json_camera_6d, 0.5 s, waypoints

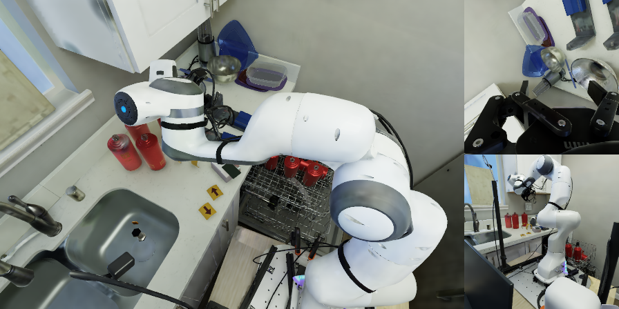R -116 -225 761, 29 -39 87, -65 59 48, 88. Camera 878, 0 -56 -83
{"arm": {"position": [-0.116, -0.225, 0.761], "rotation": [0.705, 0.705, 0.081, -0.648, 0.593, 0.479], "gripper": 0.088}}

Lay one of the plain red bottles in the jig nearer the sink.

{"arm": {"position": [-0.037, -0.168, 0.905], "rotation": [0.845, 0.472, -0.251, -0.460, 0.881, 0.108], "gripper": 0.088}}
